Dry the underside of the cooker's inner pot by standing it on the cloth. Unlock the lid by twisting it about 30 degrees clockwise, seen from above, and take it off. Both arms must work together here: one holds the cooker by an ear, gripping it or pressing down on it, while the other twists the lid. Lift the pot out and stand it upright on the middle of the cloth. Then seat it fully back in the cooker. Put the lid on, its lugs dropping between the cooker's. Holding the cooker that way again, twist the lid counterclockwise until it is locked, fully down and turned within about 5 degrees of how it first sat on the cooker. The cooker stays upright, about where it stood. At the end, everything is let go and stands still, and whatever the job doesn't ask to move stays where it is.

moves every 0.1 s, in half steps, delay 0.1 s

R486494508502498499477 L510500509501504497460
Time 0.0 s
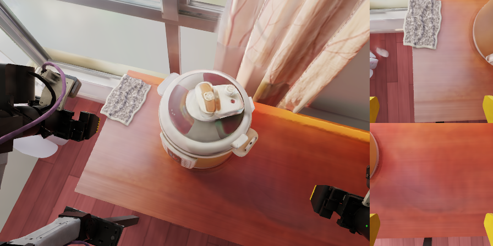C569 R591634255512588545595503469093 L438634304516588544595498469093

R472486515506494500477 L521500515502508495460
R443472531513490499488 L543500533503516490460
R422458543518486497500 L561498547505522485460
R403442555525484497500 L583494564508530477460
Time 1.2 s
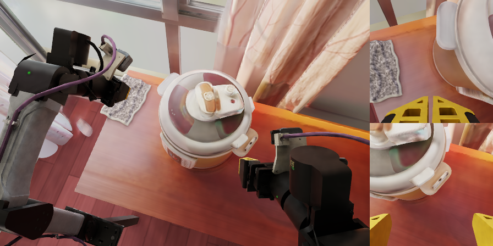C569 R546624276494576565600502507071 L468641327550580533576478439000

R389458589542488503500 L610488573521544466500
R410460578538490504500 L593486556519540471500
R427466567532494505500 L579482542518534474500
R461470548525500503500 L553474525515526479500
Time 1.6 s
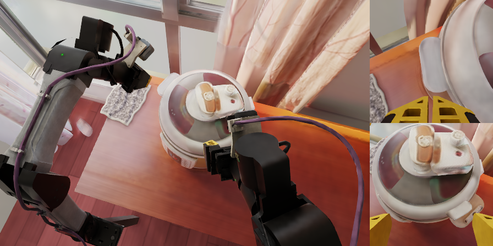C569 R528622286486566574598500518071 L481645338563573526562472427000

R480474531518502502500 L537472511513518484500
R493476520514504503500 L526472505512514487500
R498480516511504502500 L523474504511512489500
R497482514510502503500 L520476503509512490500
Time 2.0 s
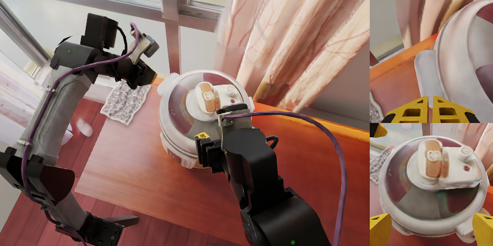C569 R525621290485562577598500519071 L484644340568569525557472423000

R496484512509502501500 L520478501508510493500
R495488510507502502500 L516482502508508493500
R497490508 L511492500505506496500
R498494505 L504500500
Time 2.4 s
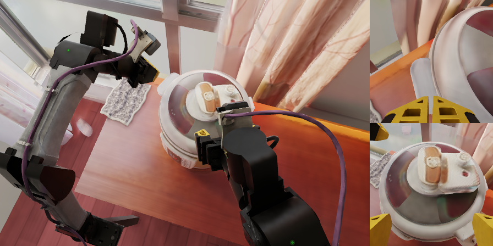C569 R525619291486560579598500518071 L486641340571566525553473420000

hold
L499504503
L498504501
R499496498 L498504501
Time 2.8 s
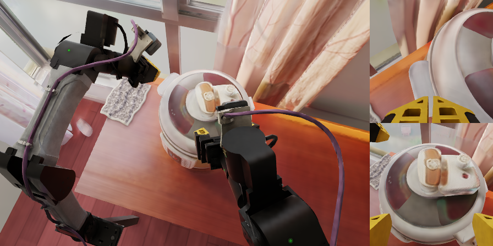C569 R524619292486559579598499518071 L487641341572565525552473419000

hold
hold
R500496500
R500496500
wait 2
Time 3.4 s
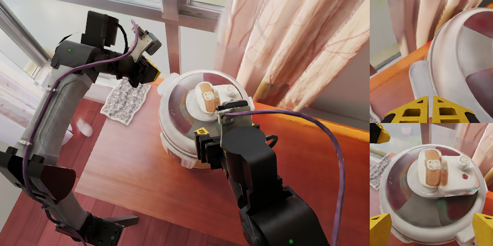C569 R524619292486559580598500518071 L487641341572565524552473419000

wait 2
R497506510503500501500 L503518501
R495512521507500502500 L507534502
R491524542511500502500 L511550500
R488542558515500501500 L514550497
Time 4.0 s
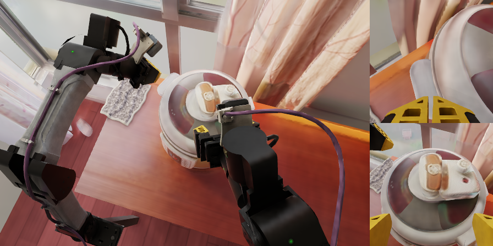C569 R524618293485556581598501518071 L487646341572566523552472419000

R485550572520500501500 L514532497
R483548584524500501500 L508514499506498498500
R485540588529500502500 L504500500507496497500
R490534590530500501500 L504496499507496497500
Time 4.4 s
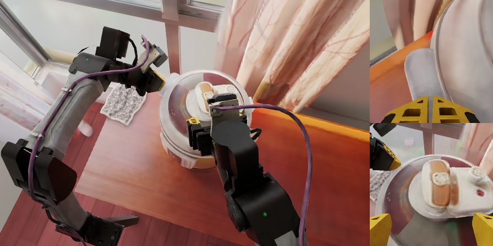C569 R520626302483550585598502518071 L489655341572567521551471419000

R496528579529500502500 L502500495506496498500
R501528568526500501500 L501504491504496499500
R504526550522500500500 L500512489
R505526535514500499500 L498520488
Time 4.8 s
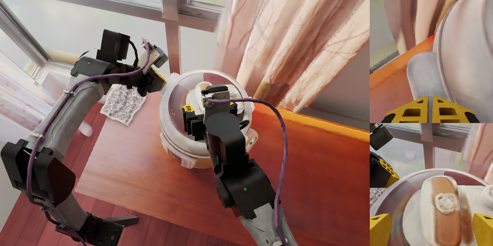C569 R517632313483540590598502518071 L490656342573564523550473418000

R507526523510500498500 L498530488494494502500
R508528516507500497500 L497538486493494505500
R511534511502500495500 L494546485490494506500
R512538508500500494500 L494554485488494507500
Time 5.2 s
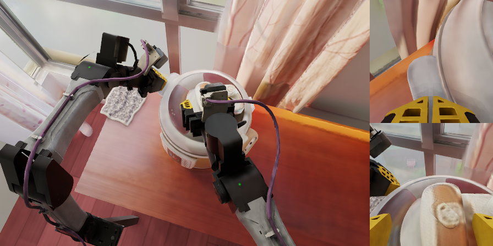C569 R516633316482534592598503518071 L491656342575561526549476416000

R514534508500500494500 L492554484484494508500
R515532505500500494500 L491554482482492509500
R515530505497500493500 L490554480481492512500
R515526505497500493500 L488554479479492512500
